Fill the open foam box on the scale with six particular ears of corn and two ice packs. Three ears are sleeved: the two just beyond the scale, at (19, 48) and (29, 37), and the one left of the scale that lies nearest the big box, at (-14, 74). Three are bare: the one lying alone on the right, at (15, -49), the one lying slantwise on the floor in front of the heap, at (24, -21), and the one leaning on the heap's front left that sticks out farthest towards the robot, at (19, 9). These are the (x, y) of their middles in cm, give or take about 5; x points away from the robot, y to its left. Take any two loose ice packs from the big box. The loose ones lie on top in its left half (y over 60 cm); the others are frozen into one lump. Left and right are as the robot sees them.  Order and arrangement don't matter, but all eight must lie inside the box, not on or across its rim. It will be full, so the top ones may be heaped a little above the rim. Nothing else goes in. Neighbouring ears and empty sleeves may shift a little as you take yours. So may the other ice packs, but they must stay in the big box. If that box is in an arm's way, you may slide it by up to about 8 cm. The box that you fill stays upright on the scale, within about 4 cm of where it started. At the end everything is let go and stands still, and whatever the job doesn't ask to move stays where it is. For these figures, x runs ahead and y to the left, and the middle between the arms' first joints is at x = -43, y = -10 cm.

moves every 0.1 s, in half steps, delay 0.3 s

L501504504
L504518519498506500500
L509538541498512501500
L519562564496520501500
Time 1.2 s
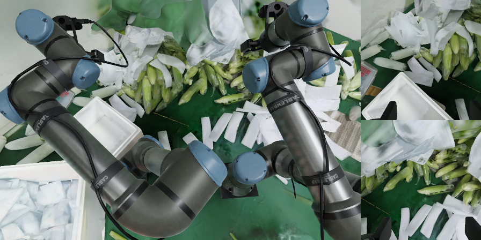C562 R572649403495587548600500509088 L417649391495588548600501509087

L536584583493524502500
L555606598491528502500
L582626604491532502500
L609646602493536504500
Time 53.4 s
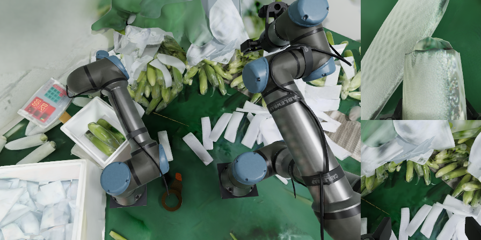C562 R572649403495587548600500509088 L359809466468591472461514591067

L475386475496522507490
L504382476495526505490
L534380479495530503490
L539380483497530503490
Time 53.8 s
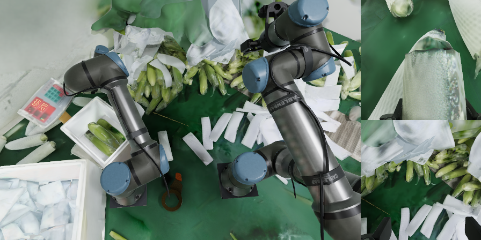C562 R572649403495587548600500509088 L349791462452582470464513592067

L542380481497530503490
L542382481497530503490
L542382479497530503490
L543382482497530503490
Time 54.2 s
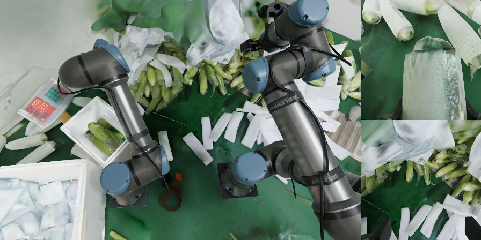C562 R572649403495587548600500509088 L354770458445581477481515597067

L543382482497530503490
L542382481497532503490
L542382479497532505490
L544382480497530505490
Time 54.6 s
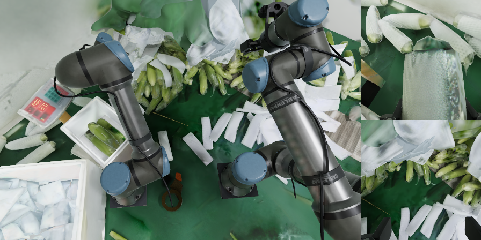C562 R572649403495587548600500509088 L360752454441579485497517599067

L543384482497530505490
L542384481499530504490
L535404484499526504490
L530420487499520504490
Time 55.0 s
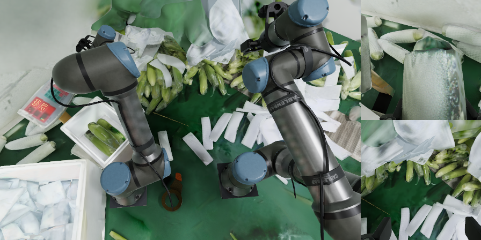C562 R572649403495587548600500509088 L368731450437577495516520597067

L516458494500510502490
L507478498
hold
hold
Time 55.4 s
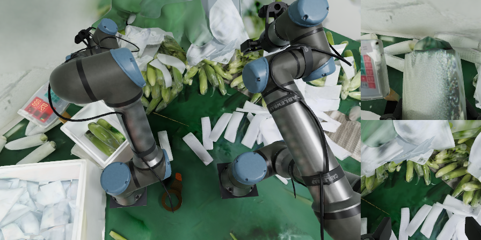C562 R572649403495587548600500509088 L375713447435576505532521592067

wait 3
L495500488499500498490
L478510454496502493490
L458524401492506484490
L447538352490510475490
L452548316491514469490
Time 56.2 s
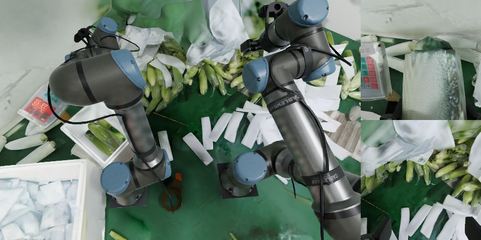C562 R572649403495587548600500509088 L375711446436576505533521592067

L471558296493516468490
L497564291500518467490
L524566304503520470490
L548564326508520473490
